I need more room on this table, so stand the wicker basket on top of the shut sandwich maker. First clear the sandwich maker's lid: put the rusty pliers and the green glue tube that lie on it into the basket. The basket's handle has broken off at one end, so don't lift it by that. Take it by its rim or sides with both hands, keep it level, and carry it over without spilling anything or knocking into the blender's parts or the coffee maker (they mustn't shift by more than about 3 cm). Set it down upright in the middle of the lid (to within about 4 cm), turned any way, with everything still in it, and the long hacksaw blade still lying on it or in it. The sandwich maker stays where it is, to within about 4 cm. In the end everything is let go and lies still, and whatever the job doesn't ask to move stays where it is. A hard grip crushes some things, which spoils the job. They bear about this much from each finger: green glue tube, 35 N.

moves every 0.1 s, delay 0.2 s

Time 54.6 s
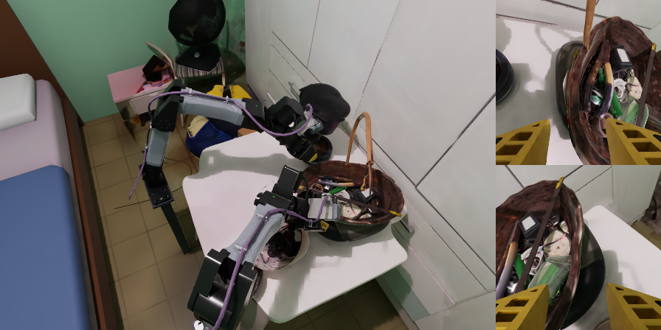C553 R562694349583555507490528405044 L559690403578562487518459411044

R489476479500505497500 L476490509504498504500
R491473480501505496500 L477489509504498504500
R491473481501505496500 L478489509504498504500
R492474481501505496500 L478489509504498504500
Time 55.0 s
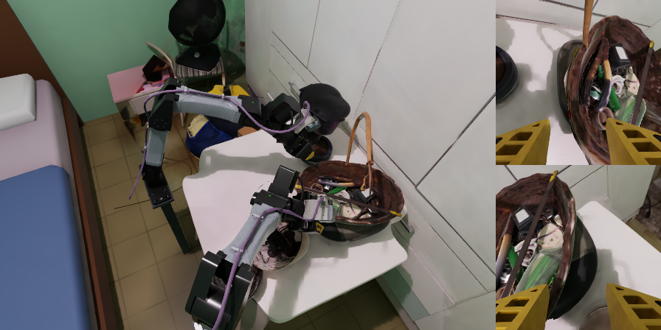C553 R558694347581558505488525404044 L556687403577563487518460410044

R493473482501505496500 L479489509503498503500
R496473483501505495500 L482489508503497502500
R499472484502505495500 L484490508503497502500
R501472485503505494500 L485492507503497502500
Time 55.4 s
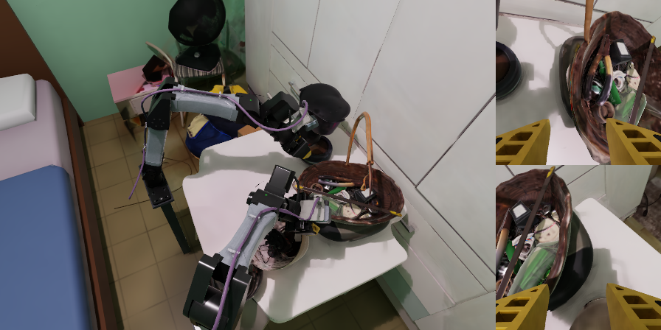C553 R555694346581559504488523403044 L553687403575565488518462409044

R502471486503505494500 L486493507503498502500
R502471487504505494500 L486493506502498502500
R502471487503505494500 L488493505
R502474489503504494500 L492496505
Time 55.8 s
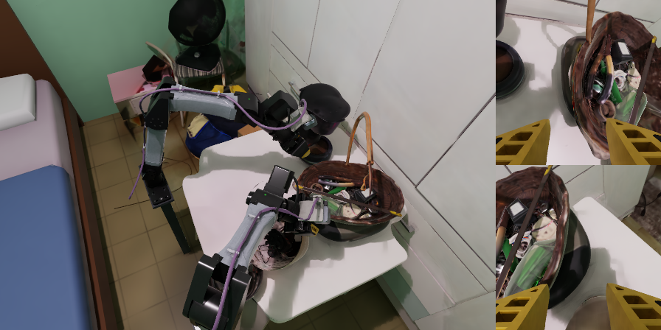C553 R555694345580560503488522403044 L552686404575565489519463409044

R502483492502503496500 L496500503
R501495495 L499504502
R501502498 L500505500
R501504500 L501503499
